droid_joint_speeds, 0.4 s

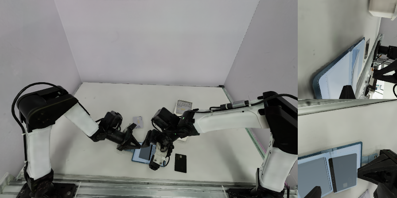R joints 64 106 68 -23 -11 -103, 166 6 76, 4 51 -86, 17 84 51, 71. L joints -38 113 38 28 49 -52, 210 68 26, -13 -87 -48, -7 -47 88, 0. Camera -183 19 664, 76 0 -65, 2 -100 2

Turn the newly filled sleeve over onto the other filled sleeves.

[-0.01, -0.27, -0.15, -0.20, 0.10, 0.29, 0.23, -0.11, -0.04, -0.01, 0.05, -0.07, -0.11, 1.00]
